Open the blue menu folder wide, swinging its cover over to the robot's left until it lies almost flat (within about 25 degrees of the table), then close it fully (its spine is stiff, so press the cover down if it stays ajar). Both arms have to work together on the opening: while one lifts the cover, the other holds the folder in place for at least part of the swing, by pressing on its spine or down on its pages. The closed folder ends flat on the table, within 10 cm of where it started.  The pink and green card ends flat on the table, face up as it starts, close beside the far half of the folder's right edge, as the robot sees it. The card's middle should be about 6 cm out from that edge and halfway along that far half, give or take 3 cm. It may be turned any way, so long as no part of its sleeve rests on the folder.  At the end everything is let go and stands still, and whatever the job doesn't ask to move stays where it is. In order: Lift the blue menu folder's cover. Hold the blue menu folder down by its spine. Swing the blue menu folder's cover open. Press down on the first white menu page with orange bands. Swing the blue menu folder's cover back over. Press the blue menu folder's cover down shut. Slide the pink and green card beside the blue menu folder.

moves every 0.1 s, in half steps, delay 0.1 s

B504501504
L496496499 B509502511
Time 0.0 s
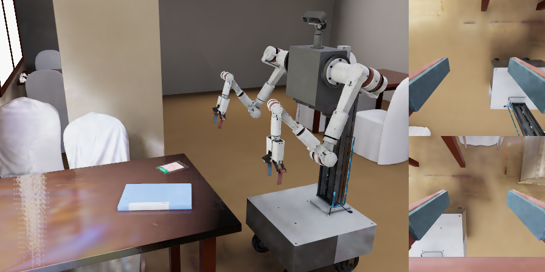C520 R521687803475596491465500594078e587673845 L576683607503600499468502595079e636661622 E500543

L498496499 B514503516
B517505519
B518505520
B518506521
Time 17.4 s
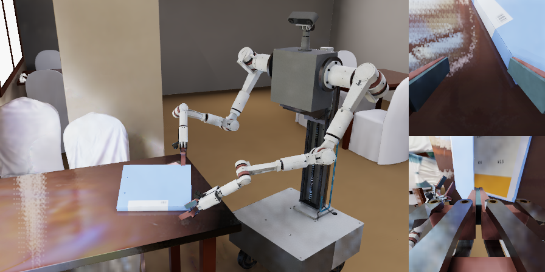C520 R476687655501572431496569572000e541665753 L476711592420557518523500597079e624647597 E500543

R500442450
R500438446
R499442444
R499446444
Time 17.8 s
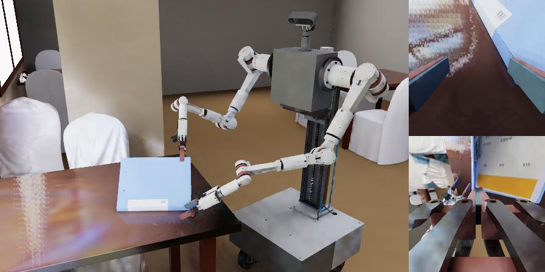C520 R475674644500571430496570571000e537659745 L475711592420557518523500597079e624647597 E500543

R501454448e470468473
R501462451e470472480
R498482476
R499494494
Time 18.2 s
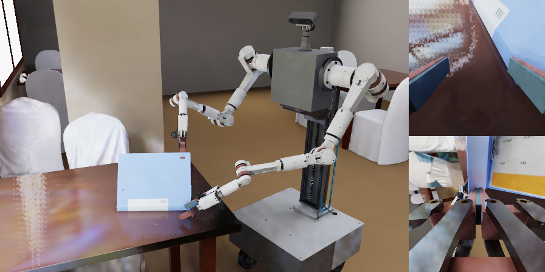C520 R476665634501571430496570571000e533653739 L475711592420557518523500597079e624647597 E500543

hold
hold
L516486505494500505471
L536474509489500512471
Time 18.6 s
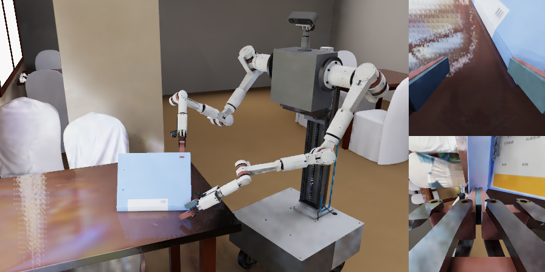C520 R476665633501571429496571571000e532653739 L476710593420557518523501597074e626649597 E500543

L551472512488500513480
L556468511487500515500
L555466520487500518500
L551468528488498516500
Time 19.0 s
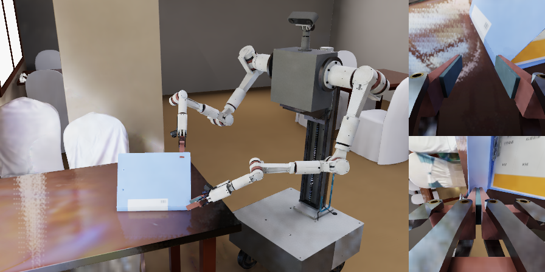C520 R476665633501571429496570571000e532653739 L485702596414549513522513597048e642660598 E500543

L539468538488498516500
L527466547488500516500
L513466557488500516500
L501464556488498516500
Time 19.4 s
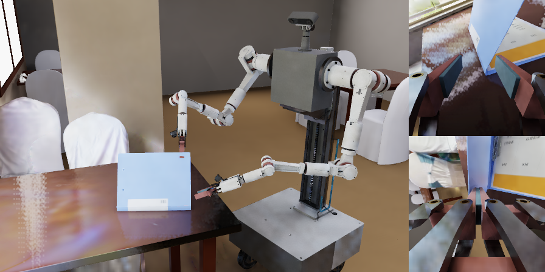C520 R476665633501571429496570571000e532653739 L492694604408538507519526595049e654669609 E500543

L487464555489498515500
L476462549487498515500
L468462541488500516500
L462466532489500515500
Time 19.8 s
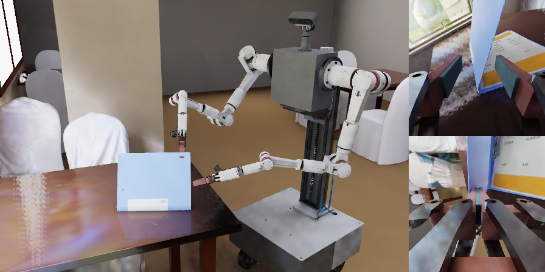C520 R476665633501571429496570571000e532653739 L489685614404527503513537592049e653674624 E500543

L463470523491498513500
L466472520492498511500
L472478514494500508500
L479482512495500506500
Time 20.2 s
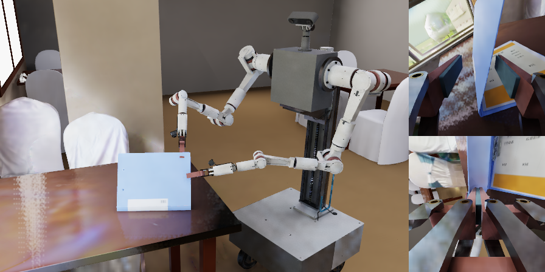C520 R476665633501571429496570571000e532653739 L481679619402518501509544589049e648673632 E500543

L489492505
hold
hold
hold
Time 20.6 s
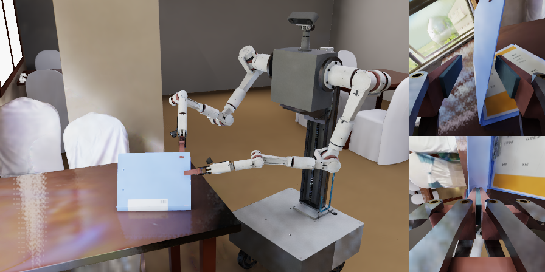C520 R476665633501571429496570571000e532653740 L479678620401516500508546588049e646673634 E500543

hold
R482588531508502499500e504520528
R460752602530504497500e516560579
R474694585522504497500e512544561
R493640574517502497500e513532550
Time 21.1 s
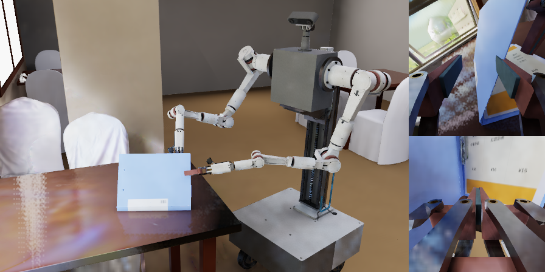C520 R471694644501578438498562578000e533659747 L480678620401516500508546588049e646673634 E500543

R494586545510500500500e507518528
R501532518
hold
hold
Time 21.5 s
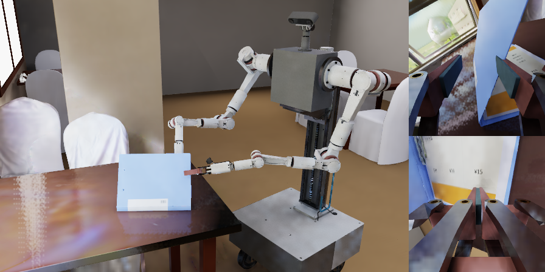C520 R470709653501582443499557582000e535663753 L479678620401516500508546588049e646673634 E500543

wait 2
R500502500
R500502500
R500504500
R500504500
R500506500
R500506500
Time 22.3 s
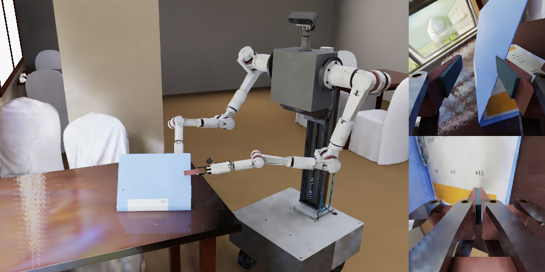C520 R470709652500582443499557582000e535663753 L479678620401516500508546588049e646673634 E500543

R502504501
R500504500
R500506500
R500506500
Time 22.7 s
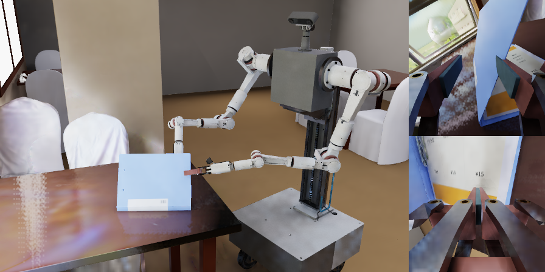C520 R470709652500582443498557582000e535663753 L479678620401516500508546588049e646673634 E500543

R500504500
R499504502
R500506500
R500506500
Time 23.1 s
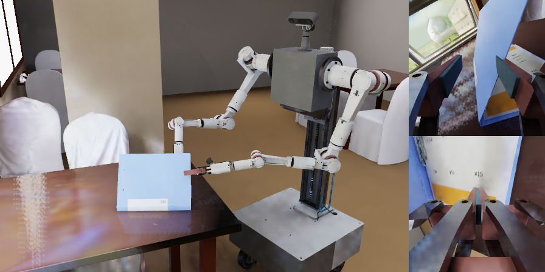C520 R470710652500582443498557582000e535663753 L479678620401516500508546588049e646673634 E500543

R500506500
R500504500
R502504501
R500506500
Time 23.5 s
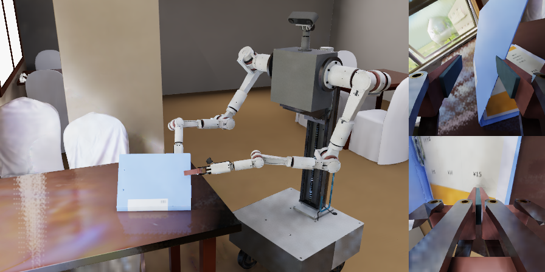C520 R470711652500582443498557582000e535663753 L479678620401516500508546588049e646673634 E500543

R500506500
R500500500
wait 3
R500502500
R500504500
hold
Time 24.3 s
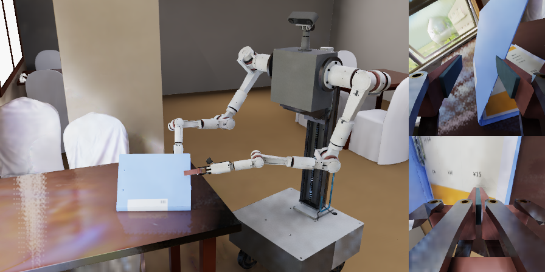C520 R469711652500581442499558581000e535663753 L479678620401516500508546588049e646673634 E500543

hold
hold
hold
L500494490507498500486
L499490477517498500486
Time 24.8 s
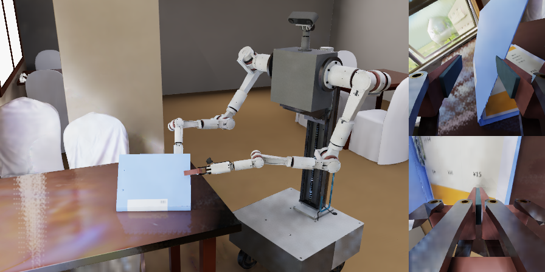C520 R469711652500581442499558581000e535663753 L479678620401516500508546589046e646673634 E500543

L500490473519498501490
L499490477514496501500
L499494477516496499500
L502496474517498500500e501496471
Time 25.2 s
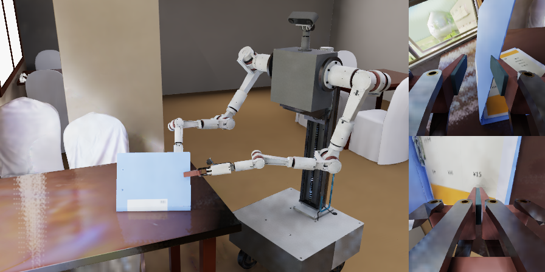C520 R469711652500581442499558581000e535663753 L479676615401516500505534594035e646672631 E500543

L501494471517498500500e502496467
L501498476513498499500
L499498477514498501500
L500500473520496500500
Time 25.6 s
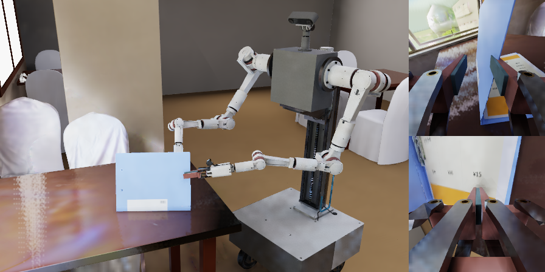C520 R469711652500581442499558581000e535663753 L479675610401516500504522597035e646671626 E500543

L501500471520496500500
L500500483513498499500
L500502480516498499500
L501504476524496501500
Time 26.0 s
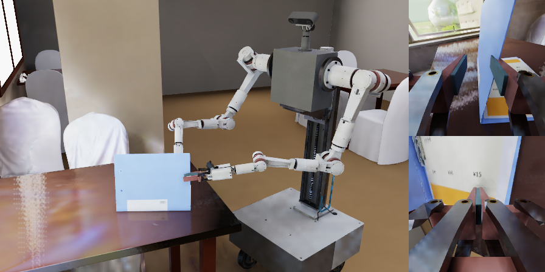C520 R469711652500581442499558581000e535663753 L479675605401516500502508600035e646671623 E500543

L501504478519496501500
L501506478520496500500
L499508474526496499500
L500506480520498500500e502494474
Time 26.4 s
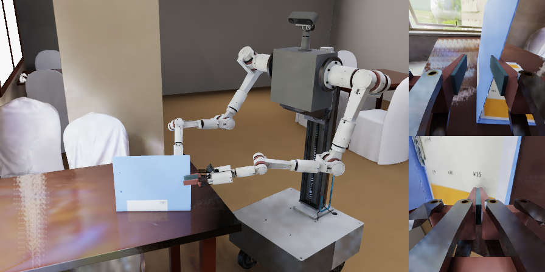C520 R469711652500581442499558581000e535663753 L479677600401516500499491600035e645670620 E500543

L500508480520496500500e503494475
L499512477524496501500
L500508483517498500500
L500510480518496499500e498496493
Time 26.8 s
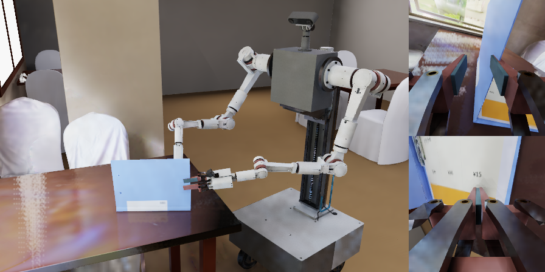C520 R469711652500581442499558581000e535663753 L479679595401516500496474597035e646669615 E500543

L498512479527496500500
L499510484520498500500
L500512483518496499500
L500514480527494500500e497494490
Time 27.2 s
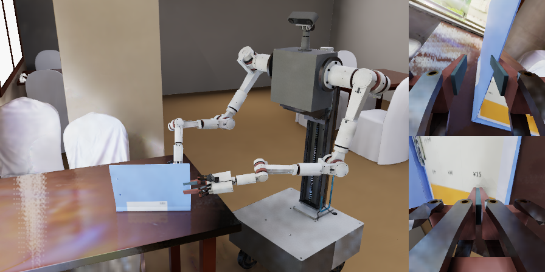C520 R469711652500581442499558581000e535663753 L479681592401516500493459591035e645667611 E500543

L501510486517498500500
L498510486516498499500
L498514479523496499500e496490482
L500514483520496500500
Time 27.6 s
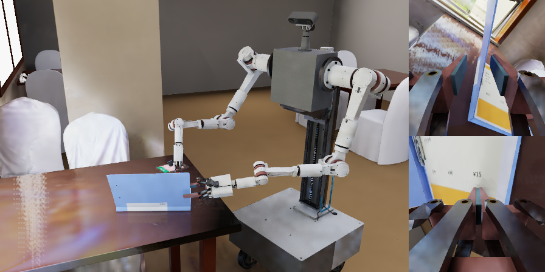C520 R469711652500581442499558581000e535663753 L479684588401516500491444582035e645666608 E500543

L499516482517498500500
L499518482520498500500e500478453
L501518478520496500500e500476453
L499510487513498499500
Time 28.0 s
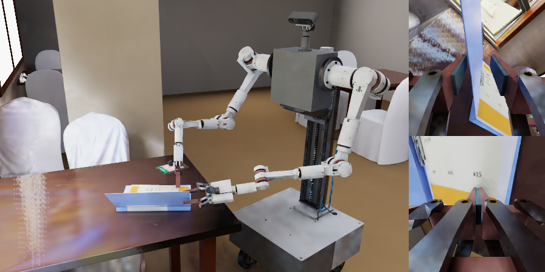C520 R469711652500581442499558581000e535663753 L479688584401516500489431572035e645663601 E500543

L500512490508500493500
L499516487513498489500
L499518487517496490500e484514545
L498518486517496490500e480508540
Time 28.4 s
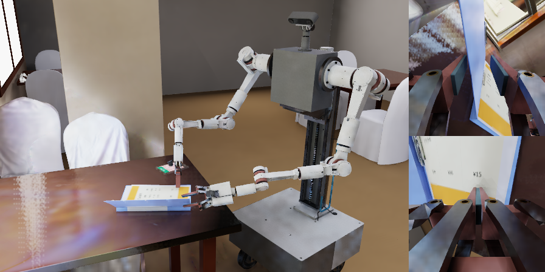C520 R469711652500581442499558581000e535663753 L479691581402521500484426565035e643662601 E500543

L498508493511496495500
L499506494509496494500
L499514494510496490500
L499512492509496492500
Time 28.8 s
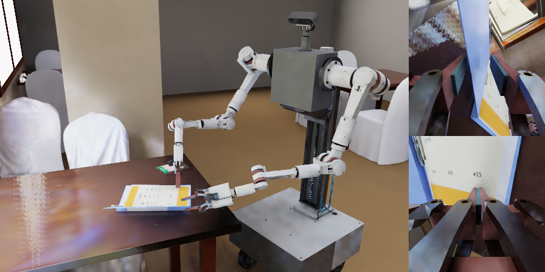C520 R469711651500581442499558581000e535663753 L479694579404527500478421558035e640663608 E500543

L498510496510498493500e488494503
L499512494510498493500e490494500
L498510493508498493500
L498508496506498495500
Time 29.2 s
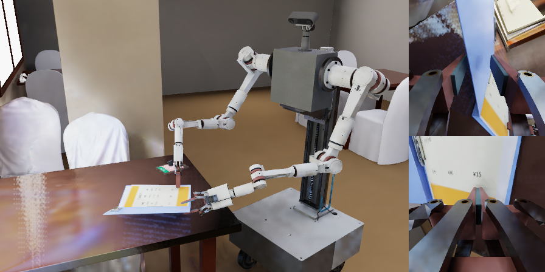C520 R469711651500581442499558581000e535663753 L479697578406533500471419551035e637663610 E500543

L500506497505498494500
L500508497503498492500
L498506499505498494500
L498506499505498494500
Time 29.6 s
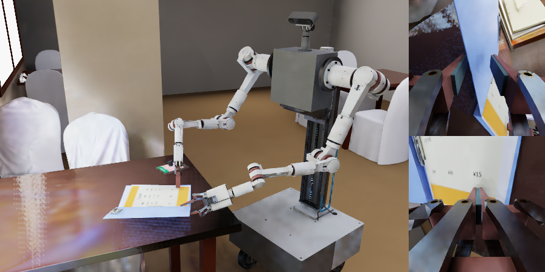C520 R469711651500581442499558581000e535663753 L479699577408538500466419548035e635662612 E500543

L498504499
L498504499502498497500e499496487
L500504497e501494486
L501504498501500496500
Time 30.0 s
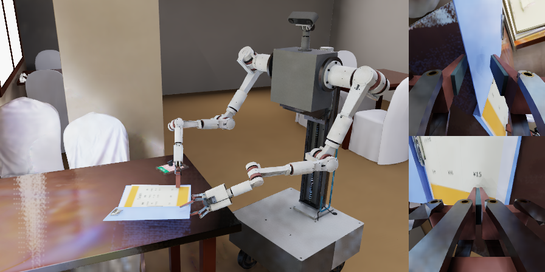C520 R469711651500581442499558581000e535663753 L479700578409541500463418545035e634661612 E500543

L500504500
L498504499502500497500
L498504499504500495500
L500502497
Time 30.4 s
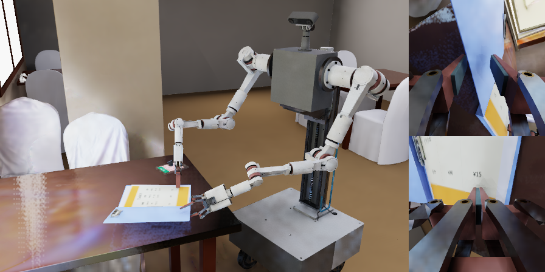C520 R469711651500581442499558581000e535663753 L479702577410544500460419544035e633660611 E500543

L498504499502498497500
L500504500
L500502500502500497500e499496487
L501506498502500494500e500494483
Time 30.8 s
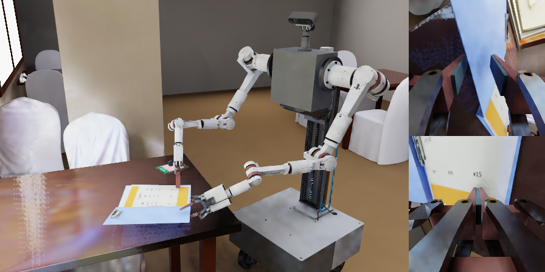C520 R469711651500581442499558581000e535663753 L479702577411546500458420542035e632660611 E500543

L500504497
L498502499501498498500
hold
hold
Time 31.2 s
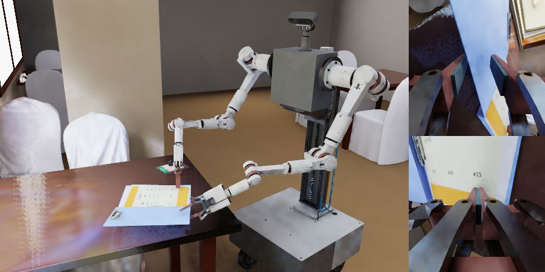C520 R469711651500581442499558581000e535663753 L479703576413549500456420541035e631659609 E500543

hold
hold
L500490503494502508500
L498478506490506517500
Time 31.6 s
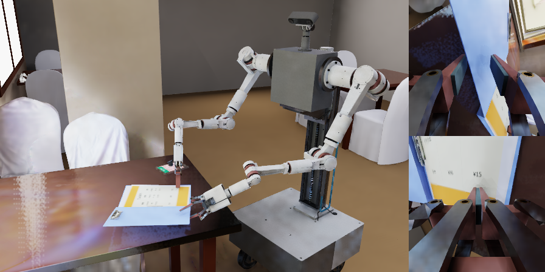C520 R469711651500581442499558581000e535663753 L478702576412547500457420542035e632659609 E500543

L501478508490506517500
L502478507490506517500
L501480508487506518500
L503482510484506515500
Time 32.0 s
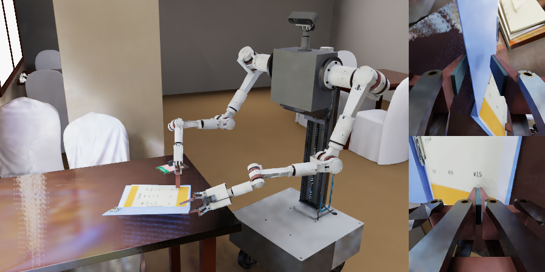C520 R469711651500581442499558581000e535663753 L478697578406534500471419550035e637661606 E500543

L505482511483506513500
L505482511483504513500
L503482512483504513500
L502484514483504510500
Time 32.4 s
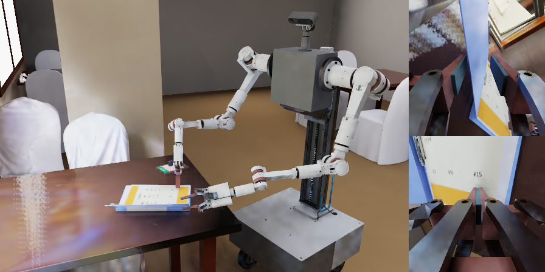C520 R469711651500581442499558581000e535663753 L478692580403523500481423561035e642661601 E500543

L502484514483504510500
L501482516483504510500
L503484520480504503500e507510515
L502482521480504500500
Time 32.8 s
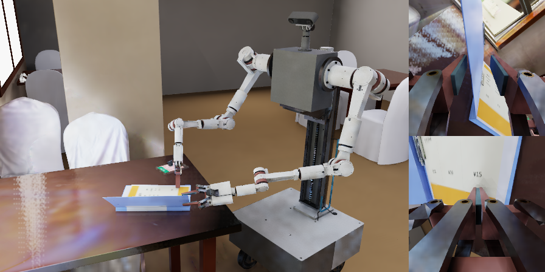C520 R469711651500581442499558581000e535663753 L479688583401517500488431572035e644661597 E500543

L499480522479504502500
L499490514487502501500e499514532
L501490516487502501500e498516536
L501484518482502501500
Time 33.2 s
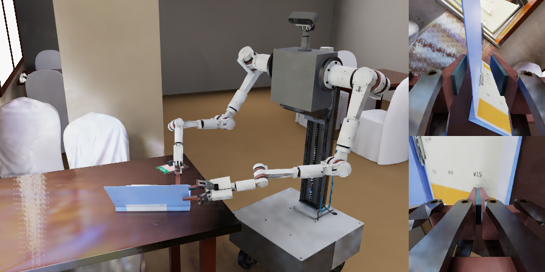C520 R469711651500581442499558581000e535663753 L479685587401516500491442581035e645664604 E500543

L501486523480502500500
L501492516488502499500
L500492517488502499500
L501490523480502500500
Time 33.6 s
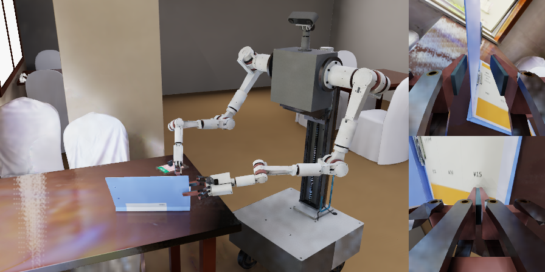C520 R469711651500581442499558581000e535663753 L479682591401517500492452588035e645667611 E500543

L500488527480504500500
L500494517487502501500e502502507
L500494517487502501500
L501496526481504499500
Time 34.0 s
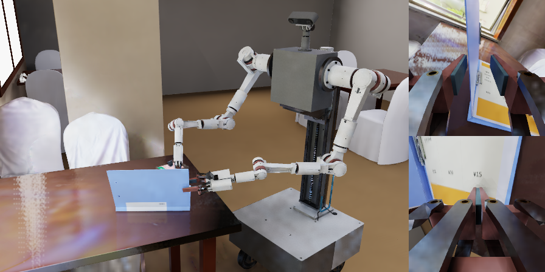C520 R469711651500581442499558581000e535663753 L479680595401516500494464593035e645668615 E500543

L502494528480504500500
L501496518487502501500
R499498502498494509500 L501498518486502499500
R499494504495490516500 L501498526480504500500
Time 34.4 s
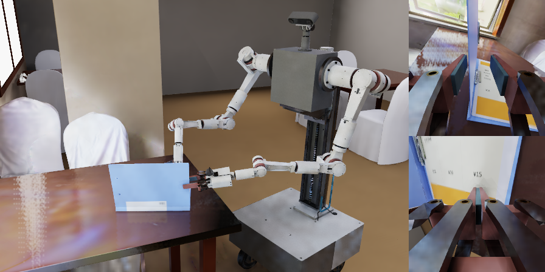C520 R469711651499581441497559581000e536663754 L479679600401517500496477597035e645669618 E500543

R501494506495488516500 L500498527479504502500
R498490506495486521500 L500500530474504501500
R496486509494486525500 L500502530471504499500
R498494509497490515500 L501502518481502499500
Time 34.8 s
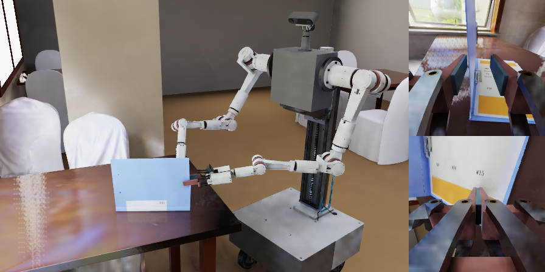C520 R470710652494579439480559578000e539666758 L479679605401516500499496600035e646670621 E500543

R498492509495490514500 L501504518480504500500
R495484511495488521500 L501506526472506501500
R497492510498492513500 L500504520483504500500
R498492509496492512500 L500506517481502499500
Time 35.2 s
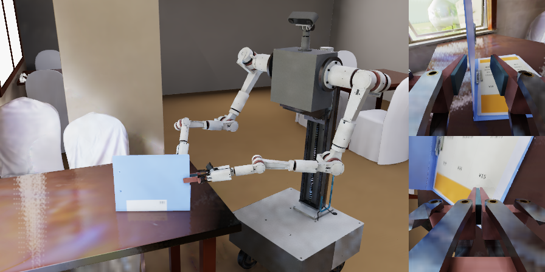C520 R469708654489575435466558574000e542669763 L479679610401516500502513599035e646671624 E500543

R496486512495490516500 L499506524470504500500
R498492509497494510500 L500506520482504501500
R498492509497494510500 L500508517483504500500
R496488512498490513500 L499510522471504499500
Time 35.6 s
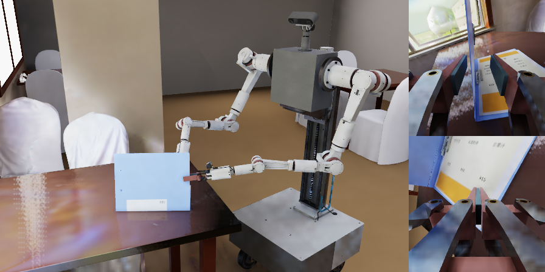C520 R469706656486572432456557570000e543671767 L479680614401516500505529596035e646672627 E500543

R496492509498494509500 L500506517480502500500
R496490509497494508500 L500508517483502500500
R497488510496492512500 L499512522473504500500
R497492508498496509500 L500510517480504500500
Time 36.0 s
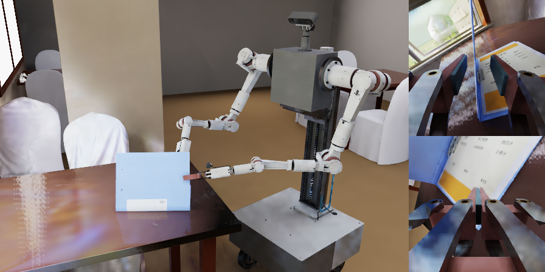C520 R468704658485570430447554565000e543672770 L479682618401516499507546588035e646672630 E500543

R498494506499496504500 L501512516483504500500
R497492508498496506500 L500514520478504499500
R496492509497496508500 L499516522480502500500
R498494506498496506500 L499516522480502500500
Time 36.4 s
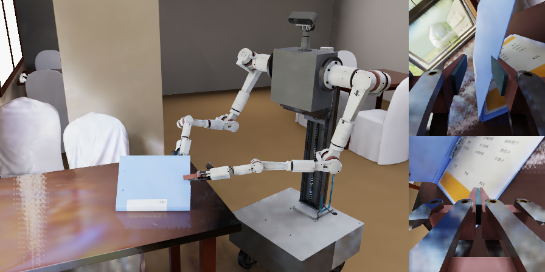C520 R467702659483568428442552563000e543673773 L479685622401516500509560579035e647673632 E500543

R498496506499498504500 L500520520480504497500
R498494506498496506500 L500520520480504497500e500500507
R499496504 L501512513487502498500
R499496504 L499514512489502495500
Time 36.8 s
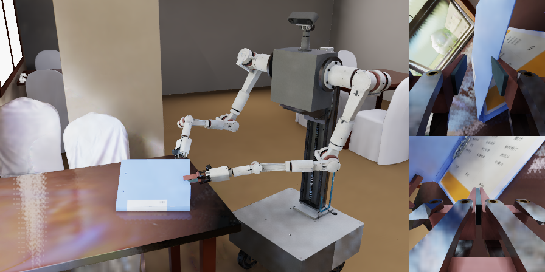C520 R467701661483566427438550560000e544673776 L479688626401517500512572569035e646673635 E500543

R500496503500498503500 L499518512484504491500
R498496503 L499518514484504488500
R498496503499498502500 L499518514484504488500
R499496502498498503500 L499520512484504488500
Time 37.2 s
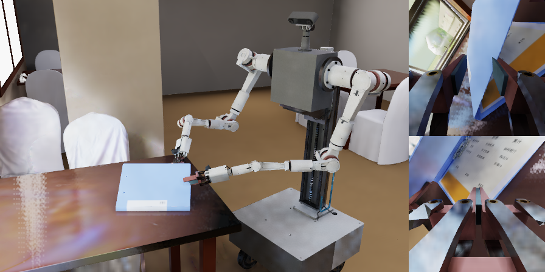C520 R467700661482566427437549560000e544673776 L479693629403524500519577561035e645672633 E500543

R498496503 L497522510483506485500
R499496504500498503500 L497520510482506484500e483486453
R500494503 L498518509482506484500
R499496502498500503500 L498522509486506482500
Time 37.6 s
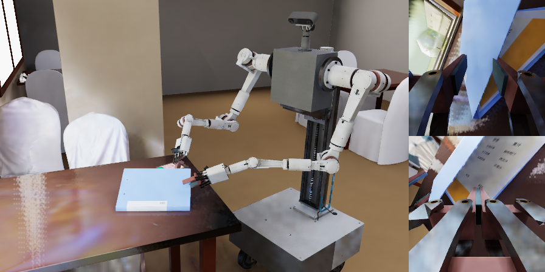C520 R466700662482565426435548559000e544674778 L478698631406535500531581549035e642670626 E500543

R499496502 L497524510488506479500
R499498504499498502500 L497522508490506480500
L509510502494504491500
R499498502 L523500499
